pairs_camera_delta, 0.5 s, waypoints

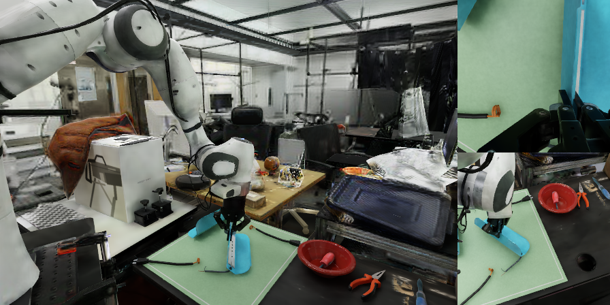R 3 293 852, -12 96 24, 99 13 -1, 7. Camera 552, -2 -97 -23

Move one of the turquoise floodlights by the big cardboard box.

position x=+39 y=-40 z=-51 rotation rx=+1.4 ry=-17.4 rz=-6.1 grip=-6
